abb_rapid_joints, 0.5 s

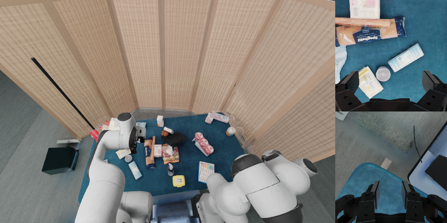R joints -72 -13 -4 -153 0 134 23, 102 -621 179, -1 9 -100, -61 79 8, 30. L joints 0 -40 0 -153 0 112 45, 328 248 316, -3 0 -100, -100 0 3, 85. Camera -69 52 1166, 63 -3 -77, -4 -100 0
T_ROB_R: MoveAbsJ [-71.6,-13.4,-3.7,-152.6,-0.1,134.2,22.8], vmax, fine, tool0;
T_ROB_R: g_MoveTo 30.4;
T_ROB_L: MoveAbsJ [0.1,-39.7,-0.4,-152.9,-0.3,111.7,44.9], vmax, fine, tool0;
T_ROB_L: g_MoveTo 84.9;

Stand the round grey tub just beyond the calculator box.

T_ROB_R: MoveAbsJ [-74.0,-13.7,-3.1,-152.9,0.2,135.1,22.8], vmax, fine, tool0;
T_ROB_R: g_MoveTo 30.5;
T_ROB_L: MoveAbsJ [0.2,-39.4,-0.3,-153.0,-0.2,112.1,45.1], vmax, fine, tool0;
